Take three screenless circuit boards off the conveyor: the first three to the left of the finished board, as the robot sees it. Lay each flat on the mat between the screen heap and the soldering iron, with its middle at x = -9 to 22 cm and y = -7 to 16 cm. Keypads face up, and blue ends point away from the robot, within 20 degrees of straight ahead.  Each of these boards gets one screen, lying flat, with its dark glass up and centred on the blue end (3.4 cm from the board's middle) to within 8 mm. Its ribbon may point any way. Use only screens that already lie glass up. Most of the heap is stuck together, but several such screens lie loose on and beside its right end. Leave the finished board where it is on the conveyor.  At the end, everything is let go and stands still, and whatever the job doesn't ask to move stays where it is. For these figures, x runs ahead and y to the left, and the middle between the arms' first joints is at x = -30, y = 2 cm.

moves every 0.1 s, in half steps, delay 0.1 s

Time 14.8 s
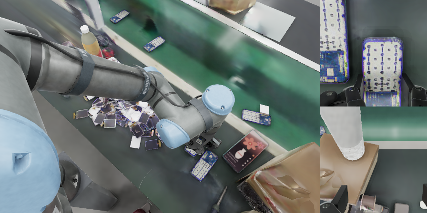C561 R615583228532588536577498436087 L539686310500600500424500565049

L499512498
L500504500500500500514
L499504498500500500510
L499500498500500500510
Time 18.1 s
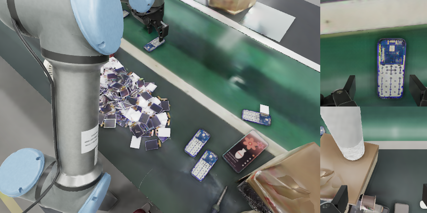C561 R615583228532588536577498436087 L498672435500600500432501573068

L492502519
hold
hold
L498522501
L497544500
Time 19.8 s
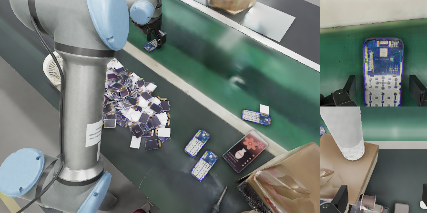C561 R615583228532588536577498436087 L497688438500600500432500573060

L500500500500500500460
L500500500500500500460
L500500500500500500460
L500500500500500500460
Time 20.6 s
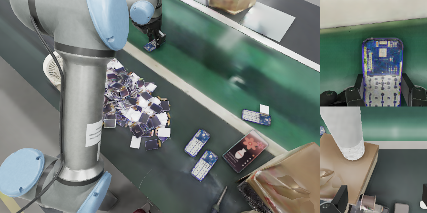C561 R615583228532588536577498436087 L497688437500600499432501574049

L507428482501492502490
L513424467501486502490
L523442432500460500490
L530458411502440499490
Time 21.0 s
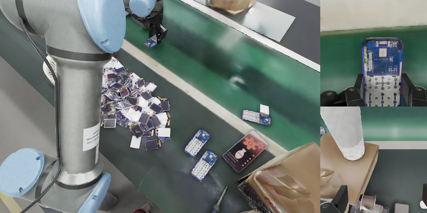C561 R615583228532588536577498436087 L499675432499600499425500567049

L540480391502408499490
L542488387503394500490
L541496383500384500490
L540494381500386500490
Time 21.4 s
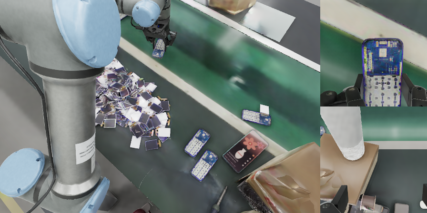C561 R615583228532588536577498436087 L506673411500600500400500509049

L541494383500386500490
L543494382502384499490
L541496383502384499490
L540496381502384499490
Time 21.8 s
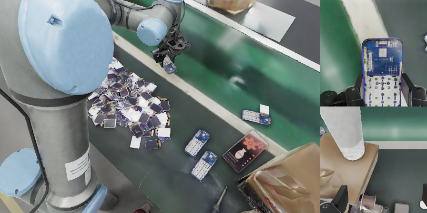C561 R615583228532588536577498436087 L513673389500600500421500439048

L542496380500386500490
L542496380500386500490
L541496383500386500490
L540498384501384502490
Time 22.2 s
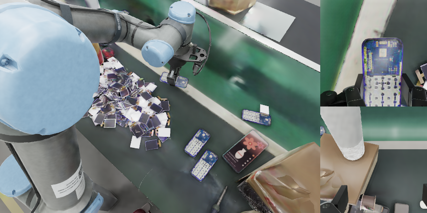C561 R615583228532588536577498436087 L521673367500600499483499401048

L541498383501384502490
L540498381500384500490
L541500383502396499490
L540506384502406499490
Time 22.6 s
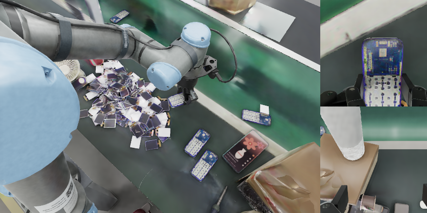C561 R615583228532588536577498436087 L528673346500600499554500416048

L534526403502440499490
L525542423500464500490
L514556456500488500490
L509558476
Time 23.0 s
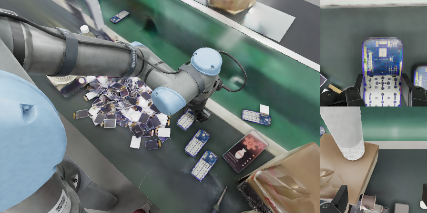C561 R615583228532588536577498436087 L533680331500600500576500435048

L502546493
L500532497
L499516498
L500510500
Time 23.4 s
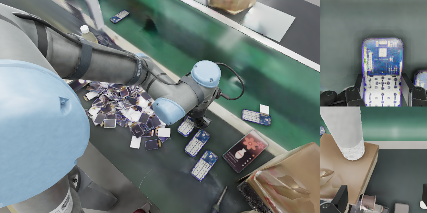C561 R615583228532588536577498436087 L533687330500600500576500435049

L500504500500500500514
L500502500500502500510
L500500500500502500510
L500500500500500500506
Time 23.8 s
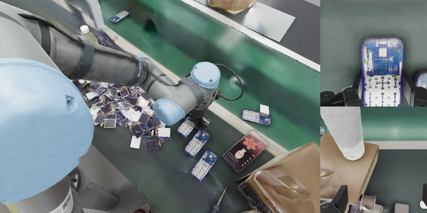C561 R615583228532588536577498436087 L533687330500600500576500435060

hold
hold
hold
hold
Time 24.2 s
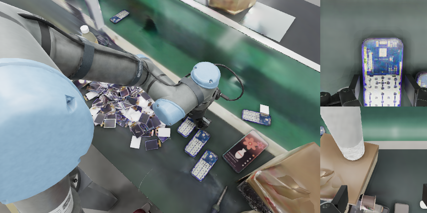C561 R615583228532588536577498436087 L533687330500600500576500435058

L500476500
L500454500
L494436505499512498500
L488440507499524498500
L478448514497540500484
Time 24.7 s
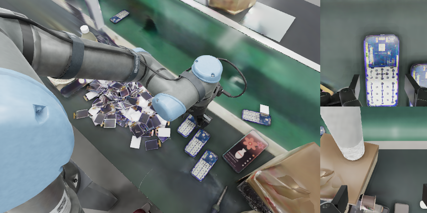C561 R615583228532588536577498436087 L532678330500600499571499430058

L472456516496546501484
L460466523496554501484
L454472525494556499500
L438484535494568502500
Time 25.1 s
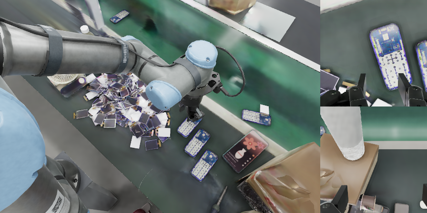C561 R615583228532588536577498436087 L524672334498600496540497409042

L428492537492578503500
L410496546494596505500
L400498551494604505500
L411498548496582505500
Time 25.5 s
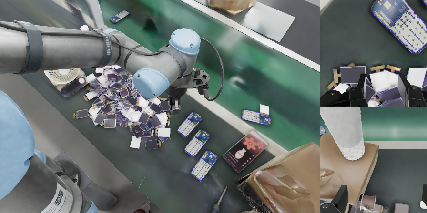C561 R615583228532588536577498436087 L510671342493600494489494401042

L428498537498552504500
L462498519500520503500
L483498508498508501500
hold
